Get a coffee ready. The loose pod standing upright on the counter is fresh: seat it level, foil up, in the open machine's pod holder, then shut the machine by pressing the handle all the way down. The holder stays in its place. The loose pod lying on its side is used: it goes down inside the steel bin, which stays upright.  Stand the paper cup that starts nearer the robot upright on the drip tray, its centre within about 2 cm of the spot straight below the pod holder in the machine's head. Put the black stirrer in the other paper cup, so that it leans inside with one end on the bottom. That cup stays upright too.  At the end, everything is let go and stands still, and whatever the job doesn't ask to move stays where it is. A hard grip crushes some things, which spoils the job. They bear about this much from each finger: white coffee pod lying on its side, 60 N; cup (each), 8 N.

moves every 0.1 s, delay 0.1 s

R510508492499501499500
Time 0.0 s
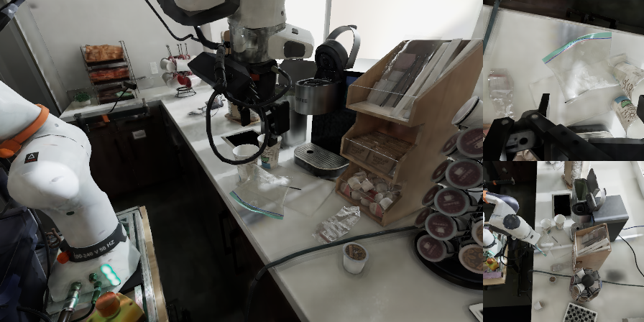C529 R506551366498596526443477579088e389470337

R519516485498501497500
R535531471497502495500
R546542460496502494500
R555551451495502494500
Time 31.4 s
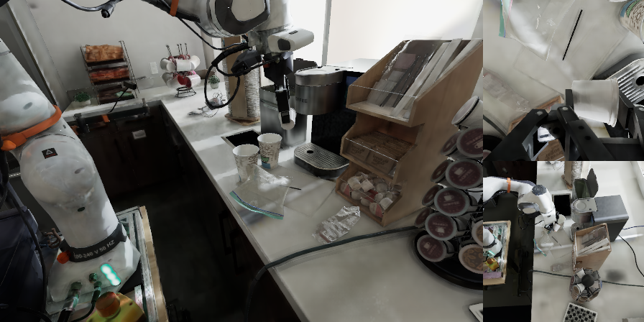C529 R527553407516598508511490599045e410467351

R499487587497486499490
R502489589497485499490
R506491591497484499490
R509493592497483499490
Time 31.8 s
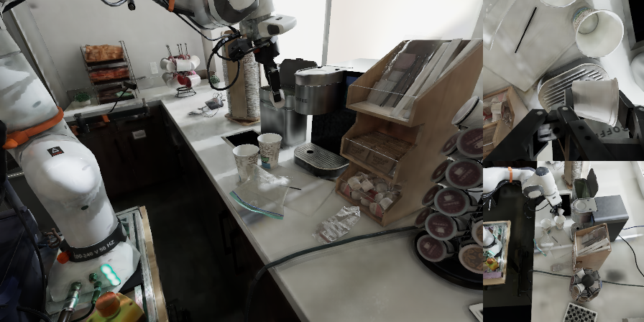C529 R524546434520597511493490599045e414468358

R514495593497482499490
R518497594497482499490
R523500595496482498490
R526503596496482498490
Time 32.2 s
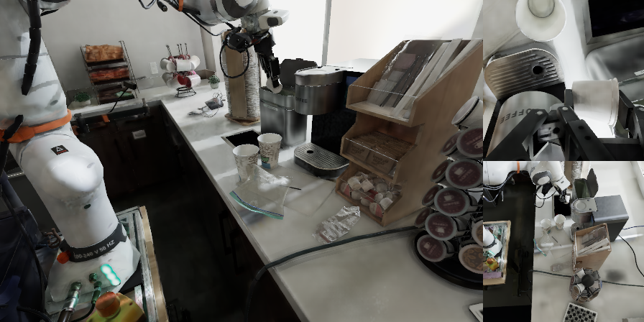C529 R526542461523596516474490596045e422471371

R529507594496482498490
R531511593497483498490
R529513579497486499490
R526513566497489499490
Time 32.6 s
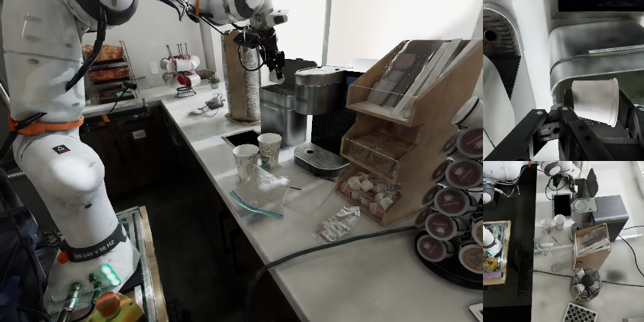C529 R532541487524595520457492590045e433481387

R518511544497493500490
R510508527497496501490
R504506515497498501490
R500505508497499501490
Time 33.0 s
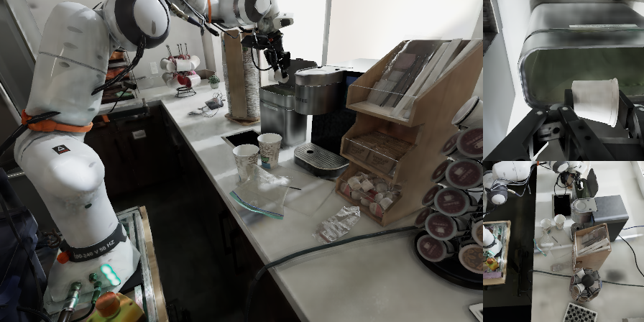C529 R538543499524595521451493587045e441491397

R498505505497499502490
R497507504497499502490
R498507505
R499506504
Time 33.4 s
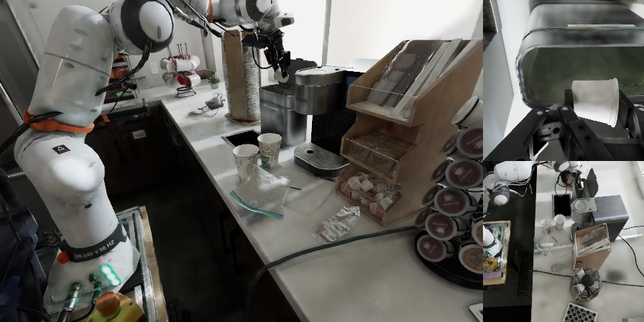C529 R538543500522595520450494587045e442493399

R499503503
hold
R500498499
R500498498
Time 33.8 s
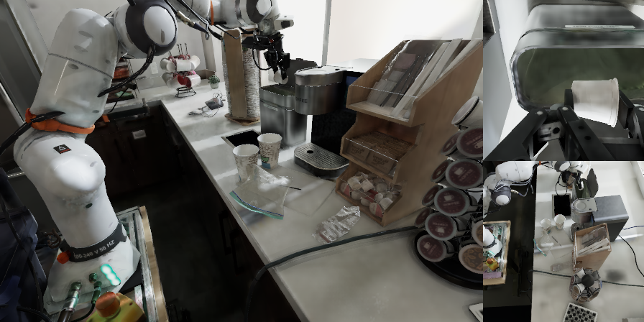C529 R538545501522596519450495586045e443495400

R500499497
R499500498
R499500498
R498500499
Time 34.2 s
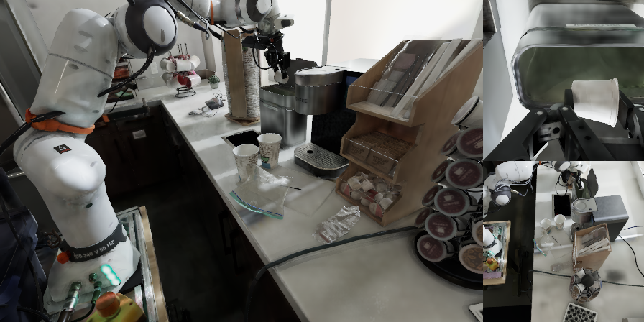C529 R538544501523596519450495587045e443495401

R498500499
R498500499
R498500499
R502514501
R505528504
R509543508
R514552513500500500490
R517558515
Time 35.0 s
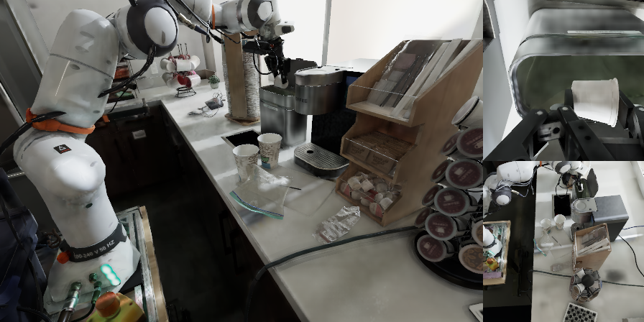C529 R538551501521596517450495587045e443496401

R519559516501500500490
R520557515501500501490
R521555515
R521551515501500501490
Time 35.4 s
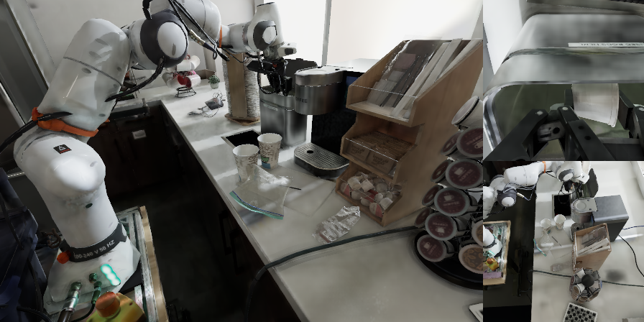C529 R540570503518597515451496587045e447503405

R520550516501499501490
R519544516
R517540515502499500490
R516531514
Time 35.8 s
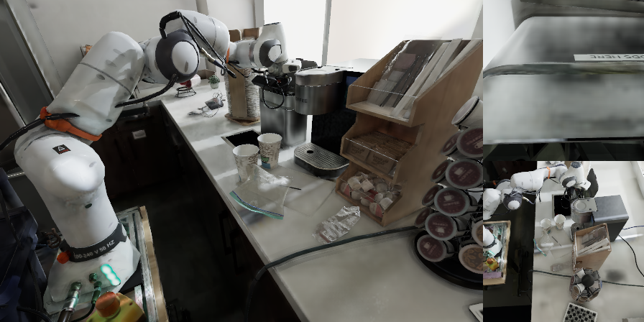C529 R543585505516598513450497587045e451513409

R515524513
R514519512503500499490
R513520511503500499490
R512514510503500499514
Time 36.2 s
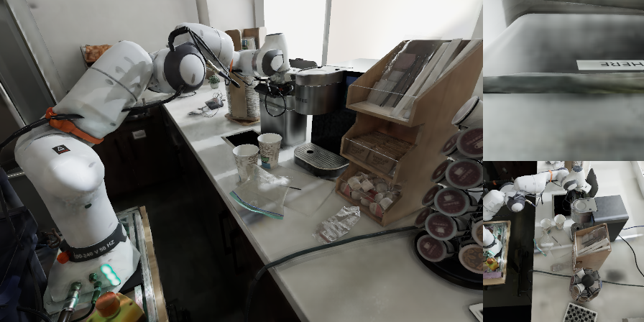C529 R544592507515598512450497587045e453519411

R510509508503500499514
R509504507503500499514
R509501506503500499507
R508500506503500500500
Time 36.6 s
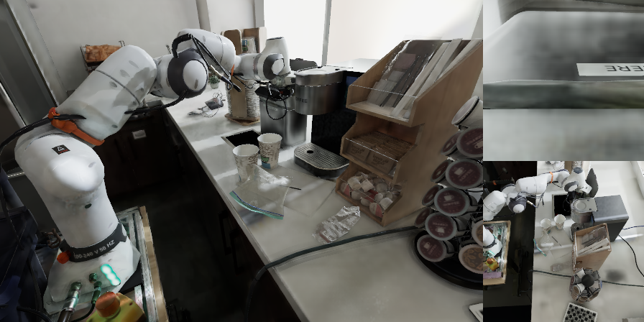C529 R545595508516598512450497587060e454523412

R508501505503500500500
R506503504
R504503502
R502502502
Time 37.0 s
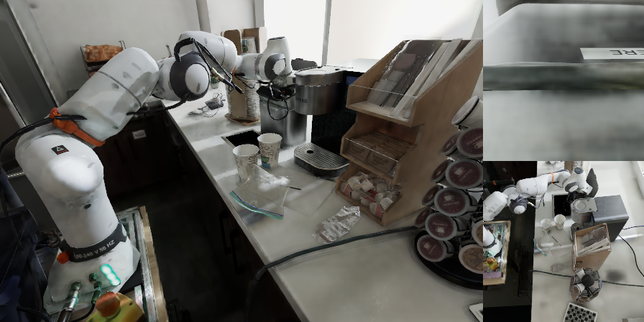C529 R547595508516598514450495587059e454524412

R500500502
R499499502
R498498501
R499499499
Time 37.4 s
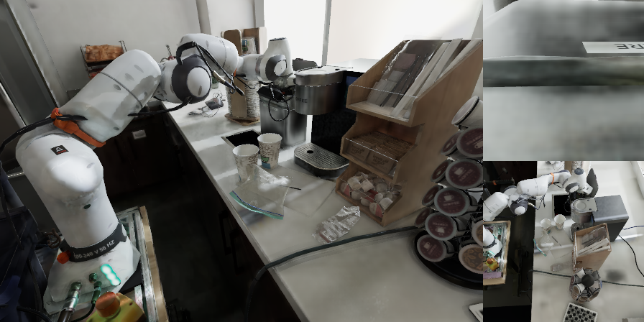C529 R547595509516598515450494586059e455526412

hold
hold
hold
R499500498
hold
R499500498
R499500498
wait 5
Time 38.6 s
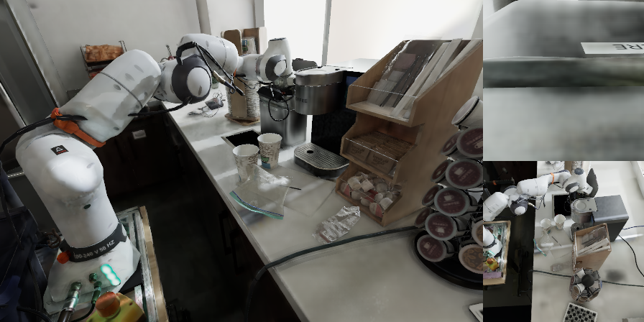C529 R547596509515598515450494586059e455525412

hold
R499498499
R497484497
R495469496500500499500
R492451493501500498500
R488439491501500497500
R485433488501500497500
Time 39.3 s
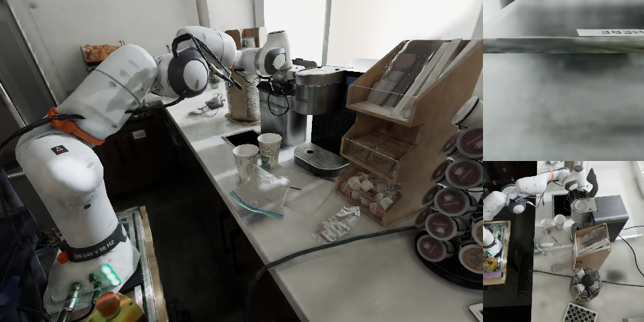C529 R547587509517597517450494586059e453520410

R483432485501500496500
R481434483500501496500
R480436482500501496500
R479444480500502498500
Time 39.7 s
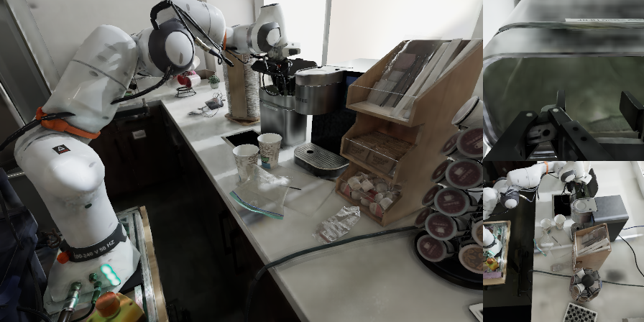C529 R544565506521596520450493586059e448505406

R479451478500504500500
R477463470502510505528
R475472464504516509528
R468481454508523515525
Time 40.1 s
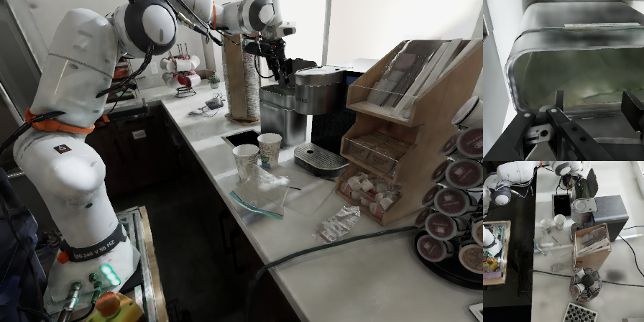C529 R539549500521595522453490588067e442494399

R463487446511528520516
R459493438514533524507
R457497433515536525500
R456503431516537526500
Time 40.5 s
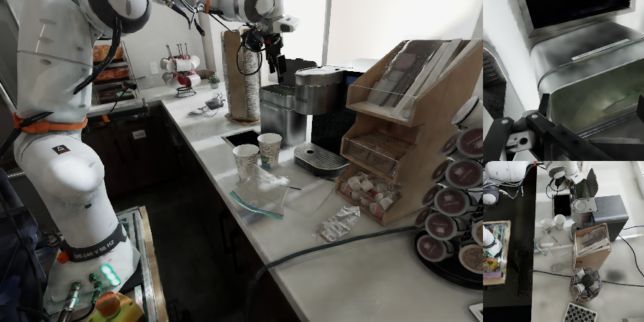C529 R531544485508596528482474595088e435482387

R456508432517538525500
R456514432517539525500
R457518433516539525500
R457522433516539525500
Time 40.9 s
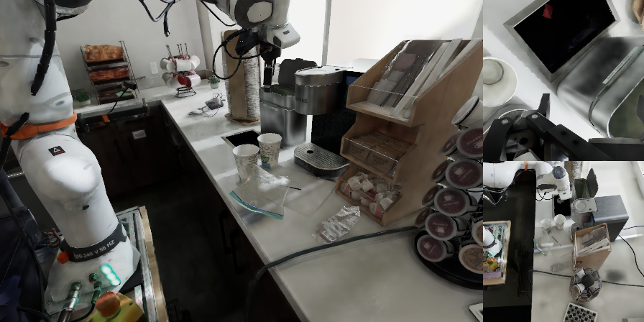C529 R521546464495590543526460588088e425472370

R459524434516539525500
R461528434515540525500
R463530434515540525500
R466534435515540525500
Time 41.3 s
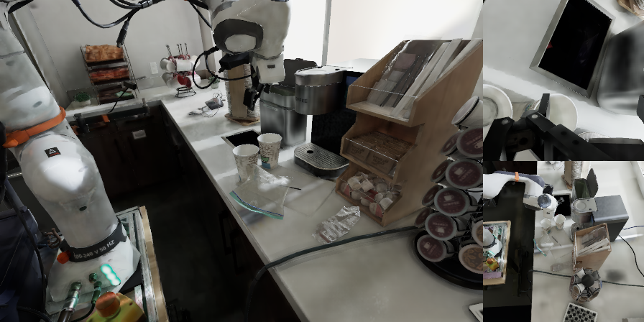C529 R510555443490579560567460563088e413468355

R468537436515540525500
R471541439514539525500
R474544441514538525500
R481541451512535522500
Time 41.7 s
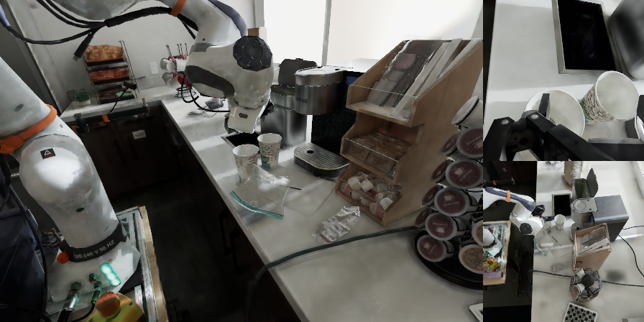C529 R500569423497566575593475526088e404467344

R487537458511531520500
R494527470508524515500
R499520478506519511500
R505510486502512506500
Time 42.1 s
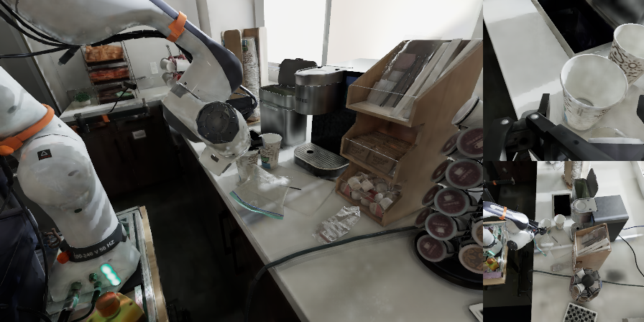C529 R493581411507556582600495496088e401468340

R508503491500507503500
R511499494498504500500
R512498495498503500500
R511498495498503500500
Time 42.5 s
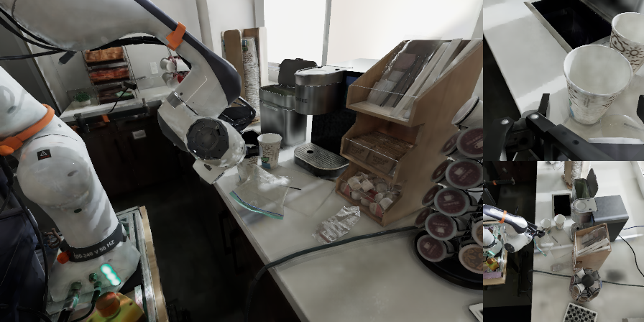C529 R492583410509554583599499490088e401468339

R511498495498503500500
R511497496498503500500
R509497497
R505498499
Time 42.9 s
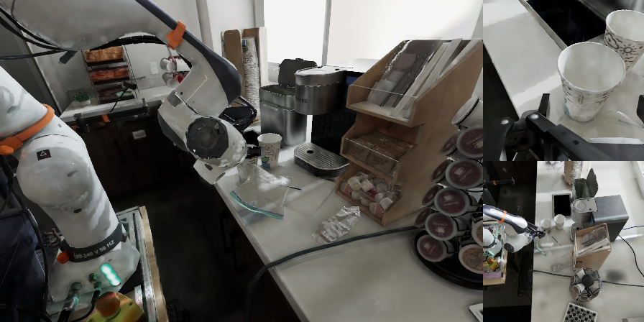C529 R494583408511555583599499488088e401468339

R502499501
hold
hold
hold
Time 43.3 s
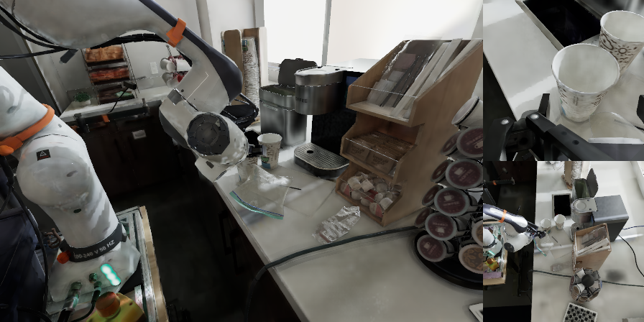C529 R495582409512556582599499487088e401468339

hold
hold
R501511508
R503520516
R504530525
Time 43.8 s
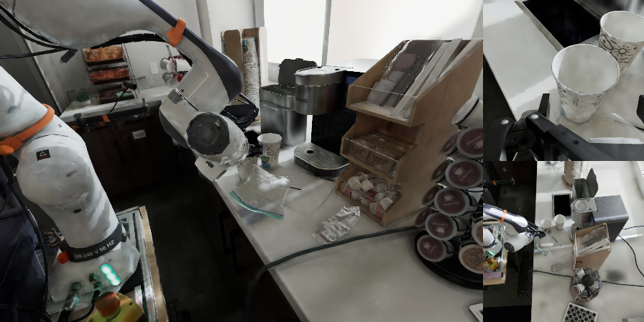C529 R495583409512555582599499486088e402468340

R505538530
R506537528498497499500
R508534524497497499500
R508529521498498498500
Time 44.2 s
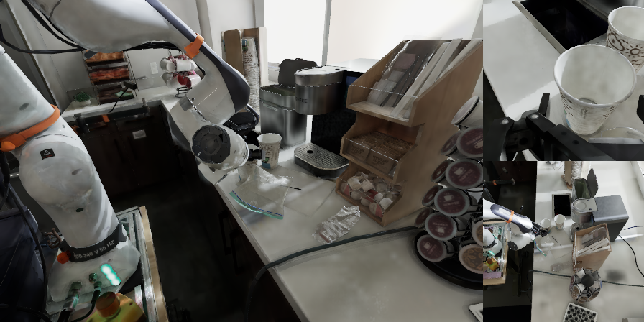C529 R495590417512555583599501485088e410467347

R508524520498498498500
R506521520499498498500
R505520521499498498500
R504515516500498498500
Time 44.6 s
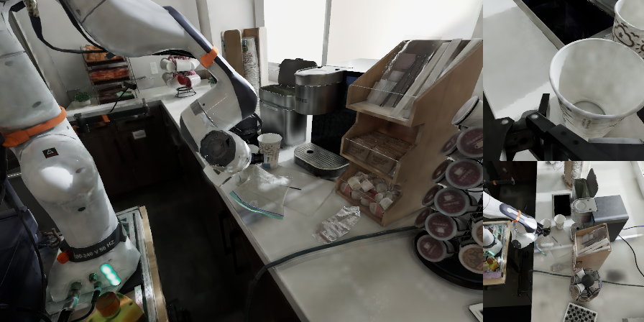C529 R496596422512556582599501485088e417468353

R503511511500498498500
R502507506500498498500
R502504504500498498500
R501503504501498498500
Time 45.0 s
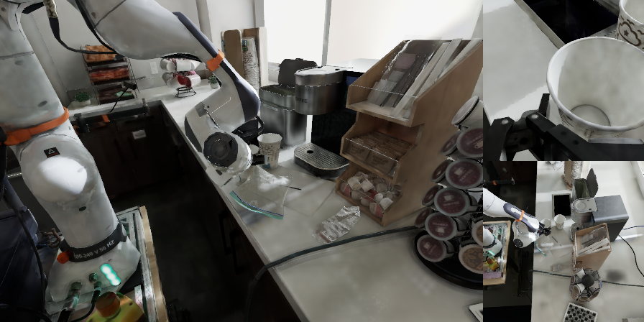C529 R497598424512556582599501485088e420469357

R501503504501498498500
R500503503
R501503502
R501502500
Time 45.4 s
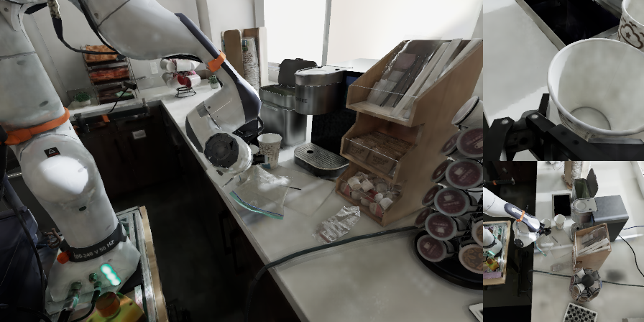C529 R497599425511556582599499487088e420469357

hold
hold
hold
hold
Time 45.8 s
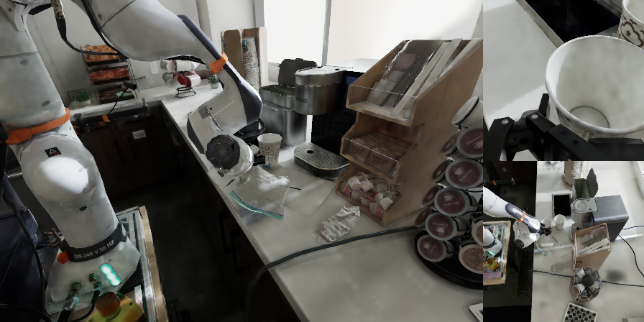C529 R497599425511556582599499487088e421469358

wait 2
R499499500500500500493
R499499500500500500493
R499499500500500500495
hold
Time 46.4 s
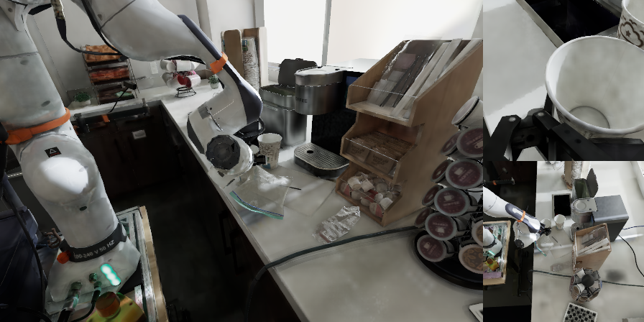C529 R497599425511556582599499487080e421469358

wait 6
R499494500
R499489500
R499485500
R498484499
R497481498
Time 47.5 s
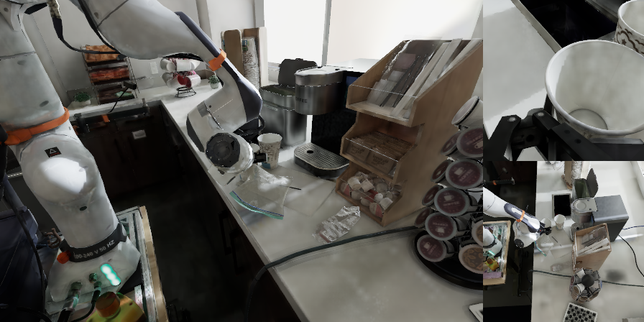C529 R498596426512554583599498487080e420469357

R496479496
R495474496497500501500
R495471496
R495478497
